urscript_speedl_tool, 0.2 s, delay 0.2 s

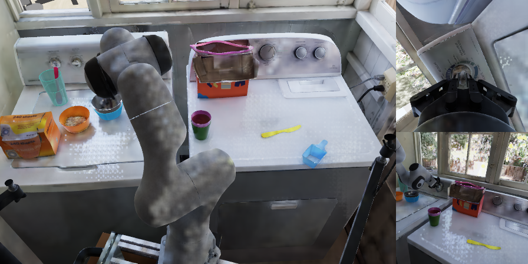R -260 825 1213, -7 57 82, -43 72 -54, 18. Camera 959, -1 73 68, 100 1 0

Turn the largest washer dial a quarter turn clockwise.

speedl(in_tool([-0.002, -0.002, 0.000, -0.01, 0.01, 0.02]), a=5)
rq_move(226)
